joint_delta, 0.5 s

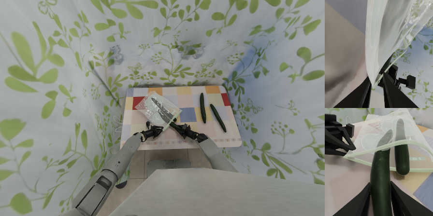R joints 12 -14 18 71 4 16 34, 413 -63 46, 54 75 -39, 81 -59 -1, 33. L joints -2 23 -34 -61 95 41 27, 410 64 45, 38 -88 -27, 34 -14 93, 19. Torso joints -65. Base. Camera 161 58 961, 43 0 -90, -3 -100 -1

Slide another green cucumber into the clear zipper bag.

R427547518400506552489467 L499499505499502492496481 B500500500
